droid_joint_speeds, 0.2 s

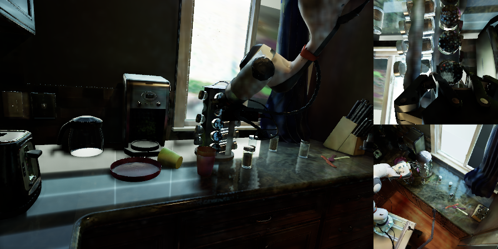R joints 18 17 -25 -115 -128 164 143, 715 -82 242, 80 -37 -47, 41 91 -2, 43. Camera 80 583 349, 77 -60 -19, -60 -80 7

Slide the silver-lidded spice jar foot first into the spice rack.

[-0.01, 0.00, 0.00, 0.00, -0.01, 0.00, 0.00, 0.96]
